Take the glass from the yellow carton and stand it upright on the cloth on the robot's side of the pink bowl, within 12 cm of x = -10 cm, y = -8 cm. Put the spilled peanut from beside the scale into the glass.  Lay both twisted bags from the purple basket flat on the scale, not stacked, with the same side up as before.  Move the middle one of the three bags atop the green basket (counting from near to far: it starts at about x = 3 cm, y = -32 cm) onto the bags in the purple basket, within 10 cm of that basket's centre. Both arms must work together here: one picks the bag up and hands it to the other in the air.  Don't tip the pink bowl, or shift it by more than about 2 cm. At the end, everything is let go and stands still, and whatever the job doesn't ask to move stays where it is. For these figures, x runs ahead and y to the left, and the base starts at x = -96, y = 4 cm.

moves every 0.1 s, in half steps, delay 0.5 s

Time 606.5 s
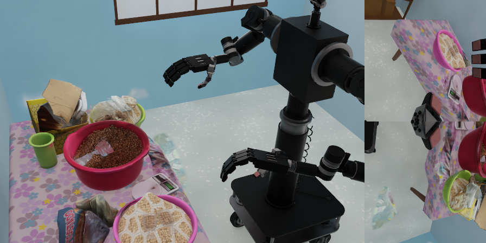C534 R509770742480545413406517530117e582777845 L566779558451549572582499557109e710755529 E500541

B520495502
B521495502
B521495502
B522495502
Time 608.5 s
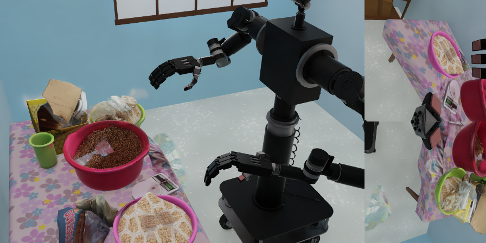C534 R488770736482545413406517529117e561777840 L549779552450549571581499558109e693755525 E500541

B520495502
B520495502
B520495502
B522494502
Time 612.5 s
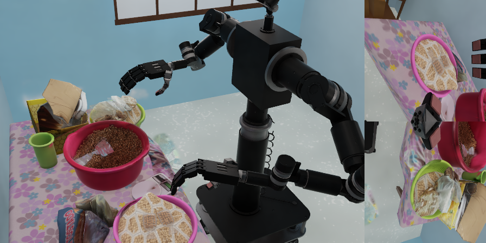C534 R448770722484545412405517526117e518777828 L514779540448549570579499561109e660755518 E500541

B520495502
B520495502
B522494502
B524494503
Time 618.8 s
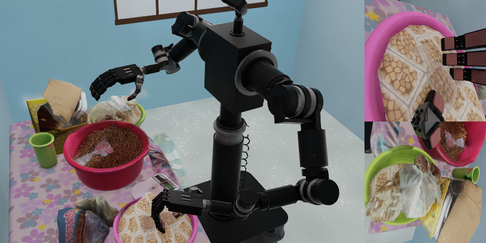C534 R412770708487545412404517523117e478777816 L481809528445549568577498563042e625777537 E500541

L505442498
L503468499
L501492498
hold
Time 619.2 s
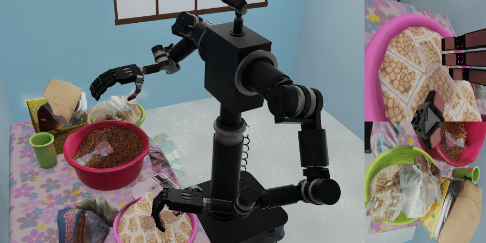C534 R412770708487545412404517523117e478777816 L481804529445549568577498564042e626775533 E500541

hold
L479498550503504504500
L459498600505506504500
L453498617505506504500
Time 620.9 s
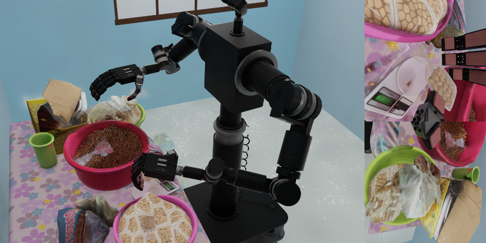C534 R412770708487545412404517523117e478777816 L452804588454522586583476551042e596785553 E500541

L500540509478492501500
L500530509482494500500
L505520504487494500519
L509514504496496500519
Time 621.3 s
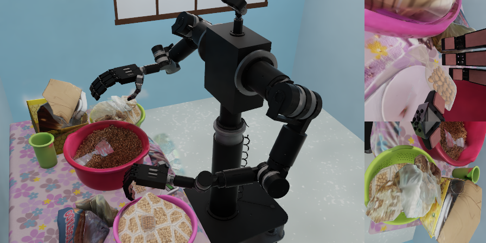C534 R412770708487545412404517523117e478777816 L444821585448539576579489560042e589788576 E500541

L505506503498500499505
hold
Le497498512
Le498496514
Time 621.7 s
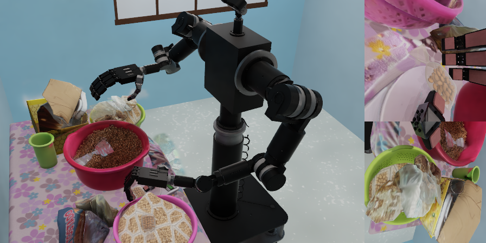C534 R412770708487545412404517523117e478777816 L444828586443550566575499566055e587787588 E500541

hold
hold
hold
hold
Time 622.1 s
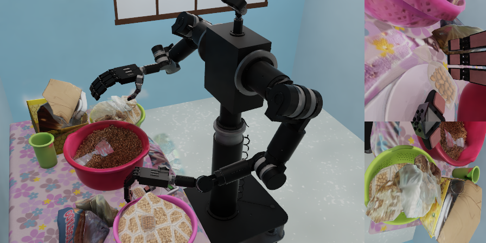C534 R412770708487545412404517523117e478777816 L445829586444550565576500566060e588787590 E500541

hold
hold
hold
hold
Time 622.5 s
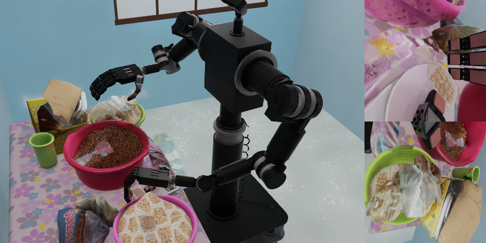C534 R412770708487545412404517523117e478777816 L445829586443551565575500566060e587786591 E500541

L496482498513504500500
L493464497527508499500
L497444492534512498500
L503432493541514497500
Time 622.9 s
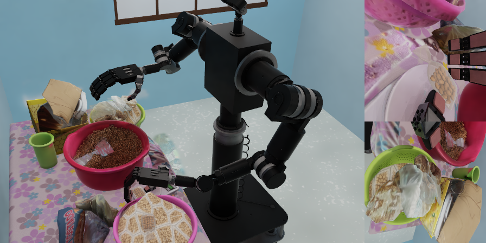C534 R412770708487545412404517523117e478777816 L445829586443550565575500566060e588787588 E500541

L522422506529512498505
L536414521518508500505
L545418499503510504505
L546426468490512506500
L528456422480512510500
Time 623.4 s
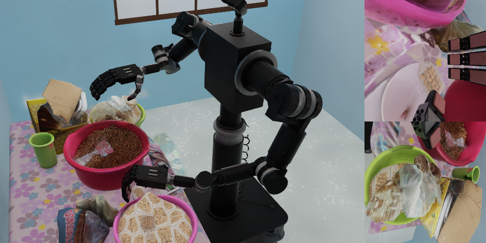C534 R412770708487545412404517523117e478777816 L445818586451529582580480556060e590787574 E500541

L511484388469514514500
L508498375470512512500
L509496378473512511500
L512496380481510507500
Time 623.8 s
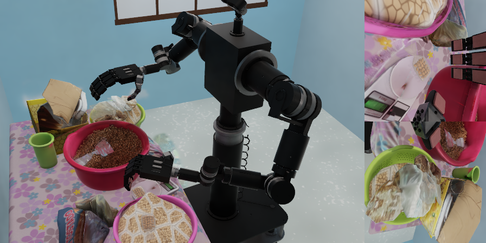C534 R412770708487545412404517523117e478777817 L454800586456523587585478549069e596785551 E500541

L515496379488506501500
L520498377490504498500
L526498379491504496500
L527498380492504494506
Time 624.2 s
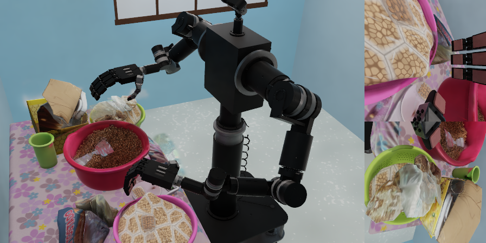C534 R412770708487545412404517523117e478777817 L456798562463539584591498541068e598781542 E500541

L527498380494502495506
L514498432
L502498481
hold
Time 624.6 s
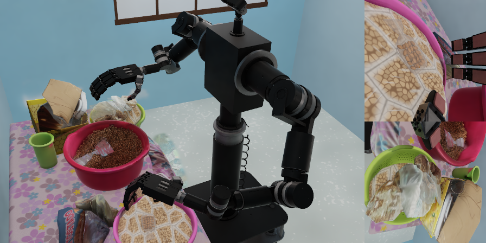C534 R412770708487545412404517523117e478777816 L460798537467546583593499537068e598776531 E500541

hold
L500522500500496500500
L497544501500492500500
L499544502501494498500
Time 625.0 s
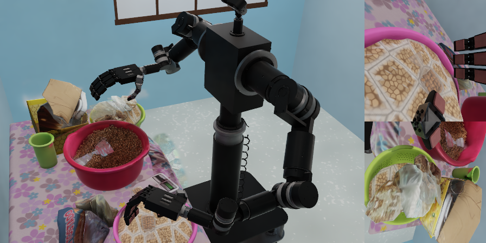C534 R412770708487545412404517523117e478777816 L464798522469549582593498536074e597771525 E500541

L499534502
L499526502500498500494
L499522502500498500494
L496514503500500500484
L493502501502500501484
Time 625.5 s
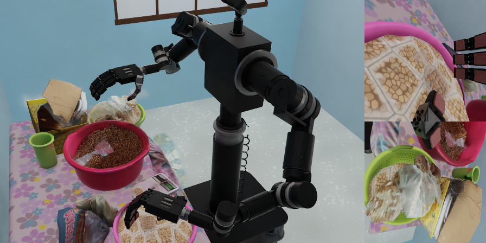C534 R412770708487545412404517523117e478777816 L464804522466549580592498540074e597773527 E500541

L496500500500500500493
L500500500500500500489
hold
hold
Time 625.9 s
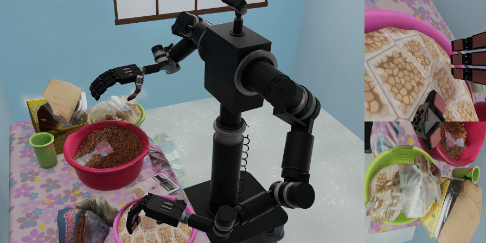C534 R412770708487545412404517523117e478777816 L463809522465549580591498541050e596774529 E500541

L501476498
L503450499
L505442498
L505444498
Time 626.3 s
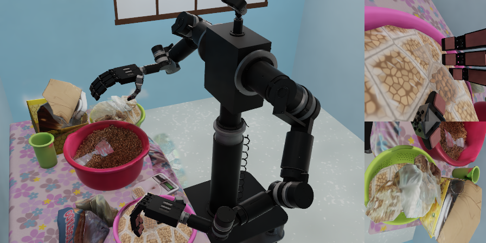C534 R412770708487545412404517523117e478777816 L463809522465549580591498541041e595774529 E500541

L504470497
L501492498
hold
hold
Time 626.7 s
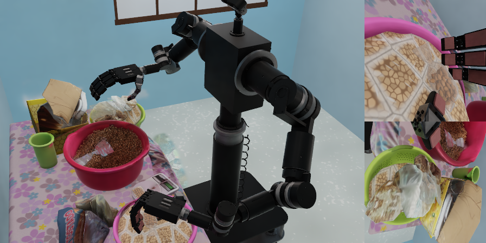C534 R412770708487545412404517523117e478777816 L463800522465549580591498541041e597773527 E500541

L510502549505492513500
L518504597510484525500
L526512618515484525500
Re520510494 L525510617514484526500
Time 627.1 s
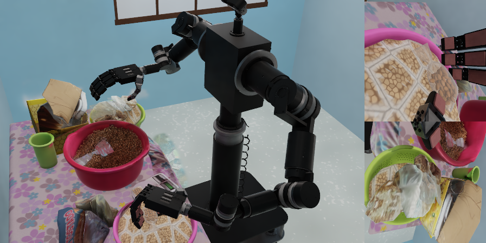C534 R412770708487545412404517523117e478777816 L464796522465549580591498541041e601774529 E500541

Re526512492 L522510618516484527500
L520508618518482528500
L514508617511484514500
L508508619507488499500
Re527512490 L502502618499492484500
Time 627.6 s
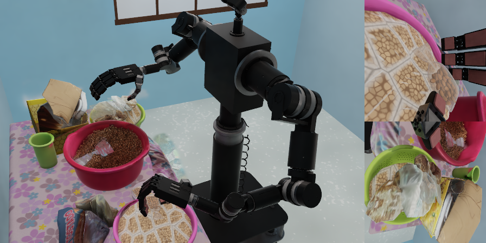C534 R412769708486546412404516523117e479777816 L467797544447535577584514552041e609783549 E500541

Re529514489 L498502618493494472500
L495500619490496469500
L492500620489496466500
L491526600490498473500
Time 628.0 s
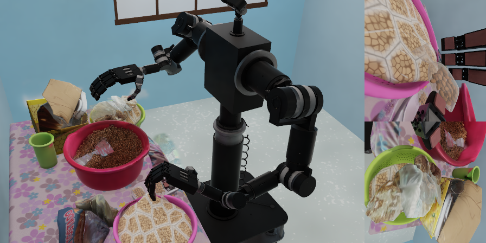C534 R412770708487545412404517523117e481778815 L470798569435523572576519562041e614789576 E500541

Re527512490 L493554585491500482500
Re529512490 L490576544496498489500e492492611
L490586513
L485582495
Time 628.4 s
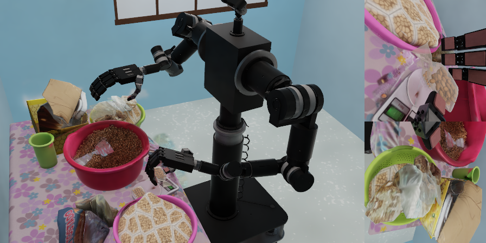C534 R412770707487545412404517523117e484780814 L469800593439543567575503566042e617789586 E500541

L473568492
Re525510490 L473546492
Re527510489 L480530495
R498532510498478508488 L485524495
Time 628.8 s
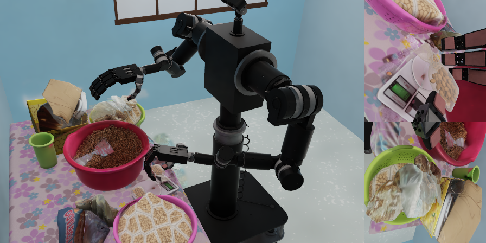C534 R412770708487545412404517523117e486781812 L466814604443551564576501565041e611788593 E500541

R492562523498456519488 L486522496
R486582538501454521490 L495514496502500501520e485492517
R486580538501454521489 L504508497502500501520e495492520
R489546524502474514500 L504506500500500500506
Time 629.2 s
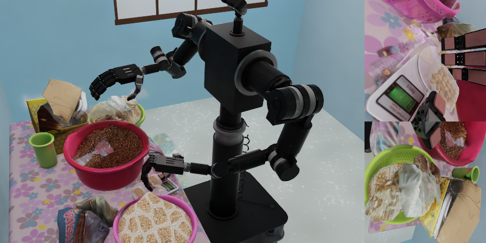C534 R412770708487545412404517523117e487779817 L462826602443551565575500566041e605786604 E500541

R490512511502496505500
R498494499
R498494499
R499496497
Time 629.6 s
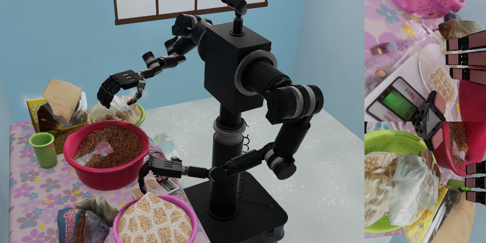C534 R411784712513543411401503487094e487769836 L460829601443550565575500566062e602785606 E500541

R499496497
hold
hold
hold
hold
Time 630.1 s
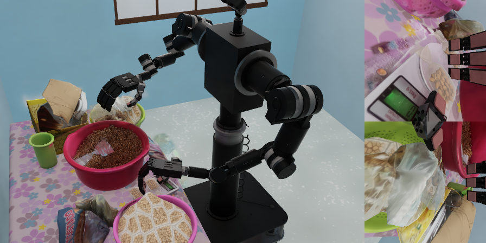C534 R410786713514544411401501485094e485765841 L460829601443550565575500566060e602785607 E500541

hold
R500522500 L507482503
R500546500 L513466506
R502550501 L524450511
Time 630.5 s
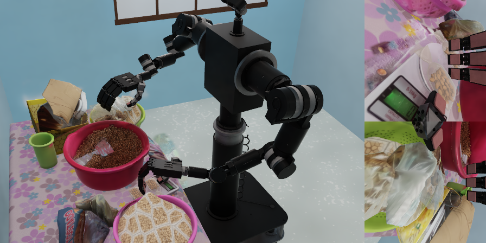C534 R410785713514544411401501485094e487766840 L460829601443550565575500566060e603785607 E500541

R502544501500502500500 L534438512
R500538500 L529422509
R501534498 L519408507
R497524496501500498495 L498402477502504505509
R496516494501500498495 L482404445503506508509
R491506491500500500489 L473442408516506508500e461502484
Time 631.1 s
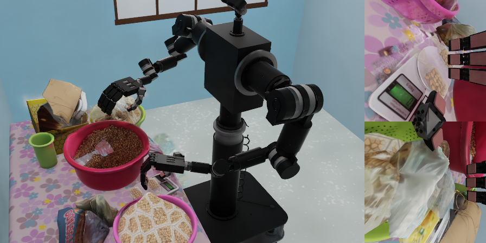C534 R410795714513544411401500486094e490769838 L465819603443550566575499566060e608786605 E500541

R490500489500500500495 L465468391523508513500
R493498492500500500489 L477484432511506510500
R496500498499500502489 L494496480
R500500500500500500489
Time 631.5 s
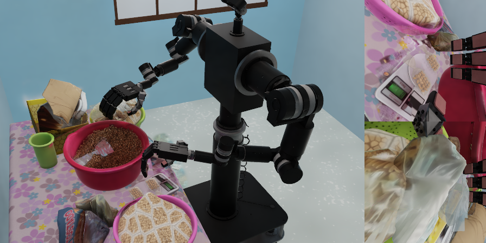C534 R410800713513544411401501486089e491771835 L465799600444545569577499563070e611788598 E500541

R502500501500500500489
R500500500500500500495
R500500500500500500492
R500470500
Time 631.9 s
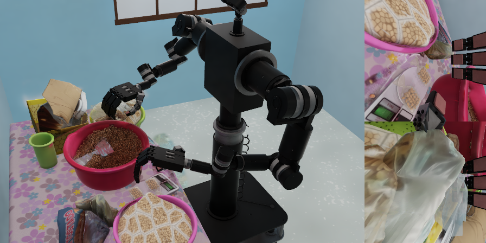C534 R408800711513544411401501486069e490772834 L461795586444535575580498560069e606789590 E500541

R500440500
R500428500
R500428500
R499458502
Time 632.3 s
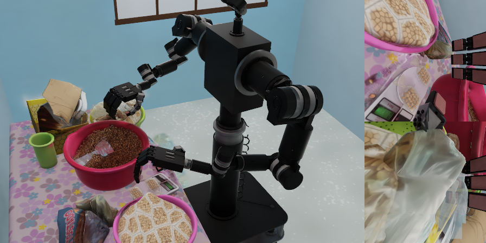C534 R408800711513544411401501486048e489771834 L461795586444535575580498560069e606789590 E500541

R497490501
hold
hold
hold
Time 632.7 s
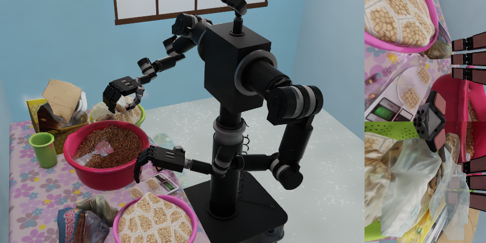C534 R408787711513544411401501486049e486768837 L461795586444535575580498560069e606789590 E500541

R522478462493496486500
R545456424487490472500
R549446410483486470500
R548448412483488470500
R551452409485488471500
R555456406485486471500
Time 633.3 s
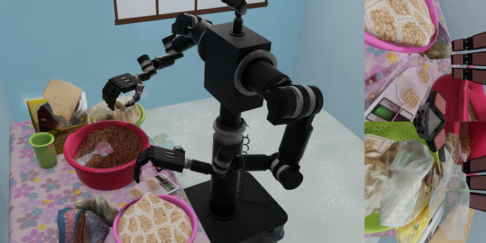C534 R410784709516541410401506485049e481766837 L461795586444535575580498560069e606789590 E500541

R557464407484486464500 L508456517494510504500
R558472408486486458500 L517414534488520507500
R561478407488484455500 L519402535483524512500
R562482405487482452500e457502422 L519402535483524512500
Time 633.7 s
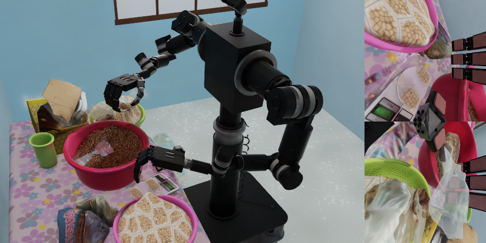C534 R421774690532525409407527474049e469767828 L461795586444535575580498560069e606789590 E500541

R564486406489484453500 L519402535484524510500
R564488406490484456500 L518400537484524510500
R567488405489482453500 L511402543483526512500
R566490407489484453500 L507404550483528512500e439494447
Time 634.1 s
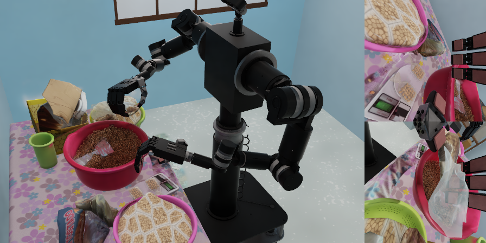C534 R434768670546502411423550461049e460769813 L464781592452537580587506549069e605789588 E500541

R565490409489484453500 L494422565481522507500e422490474
R568492408489484453500e486494416 L479438578481518502500
R536496446494490475500 L466452590483516499495
R510500487 L460466594483516499495
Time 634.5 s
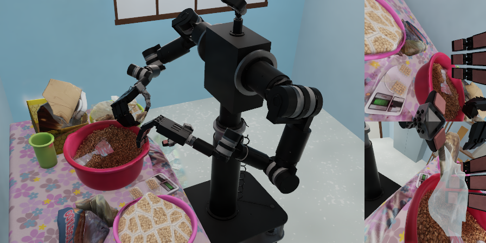C534 R448765650553476419451570448049e455770795 L468760602465544583594517530069e597789582 E500541

Re507506499 L475478557491510500500
Re510508498 L493490514
hold
hold
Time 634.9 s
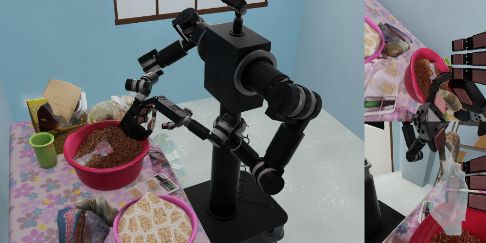C534 R460764633551455427479576439049e453770782 L464747617477554581597521514063e582786580 E500541

hold
hold
hold
hold
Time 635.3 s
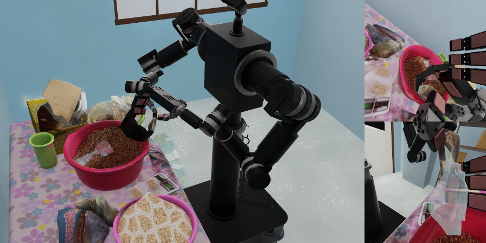C534 R460764633551455427479576439049e453770780 L461745625481557580597521508064e573783583 E500541

L497518507
L493536514
L493538514500500500494
L494532513500500500494
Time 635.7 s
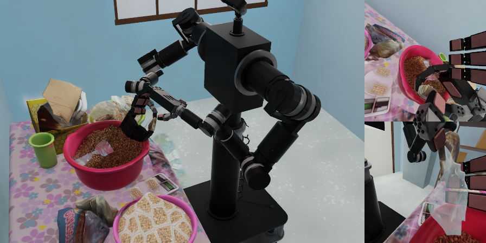C534 R460764633551455427479576439049e453770780 L461745625481557580597521508064e573783584 E500541

L495528511
L496526509
L493514506501500498487
Re510508498 L492504503501500498493
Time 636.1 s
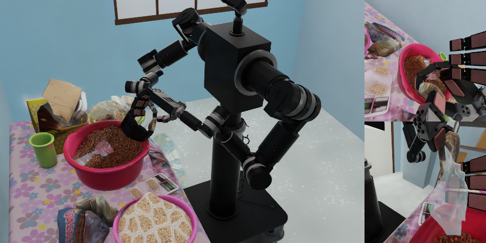C534 R460764633551455427479576439049e453770780 L460750627480557580597522508057e575784584 E500541

Re510508498 L491498500500500500487
L491498500500500500487
L494498499500500500487
L497500501500500500487
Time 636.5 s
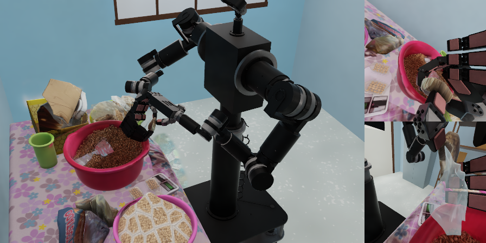C534 R460764633551455427479576439049e453770780 L458755629481557580597521508042e577785584 E500541

hold
L500500500500500500493
R501500503500500500517 L500500500500500500489
R500500504500500500517
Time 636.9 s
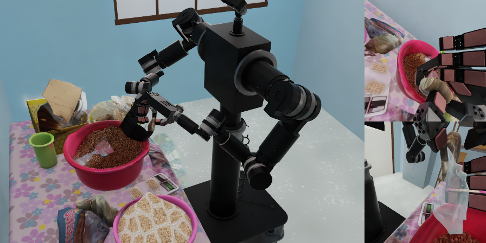C534 R460763633551455427479576439049e454771780 L457754629481557580597521508011e576785584 E500541

R500500504500500500522
R502500505500500500516
R500500504500500500505
hold
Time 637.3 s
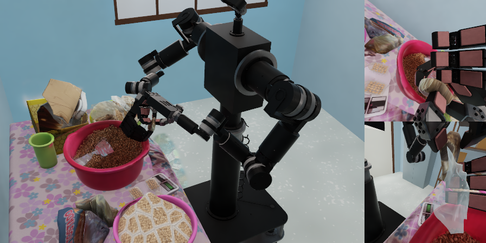C534 R460763634551455427479576439060e454771780 L457755629481557580597521508012e576785584 E500541

R476498504
R450494508
R438494509
R441496508
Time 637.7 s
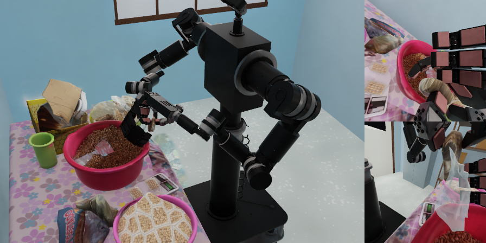C534 R460764634551455427479576439082e453770781 L457755629481557580597521508011e576785584 E500541

R464498505e477476507
R488500501e499500502
R500498500
hold
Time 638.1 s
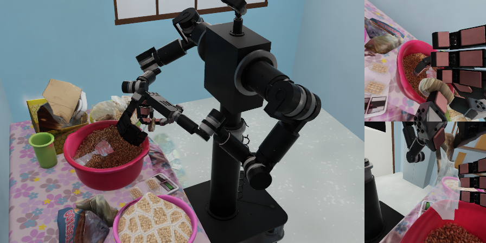C534 R452763636551455427479576439082e447766783 L457755629481557580597521508011e576785584 E500541

hold
hold
hold
R470472503490510522500 L501510450495496502500
